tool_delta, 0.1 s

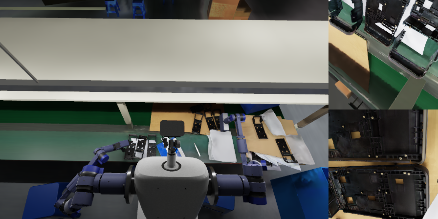R 518 1334 649, 1 97 26, -2 26 -97, 80. L -293 1254 443, 51 73 46, -79 61 -7, 80. Camera 1398, 0 85 52, 100 0 0

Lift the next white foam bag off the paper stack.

R500501510500500499501 L500500500500500500499
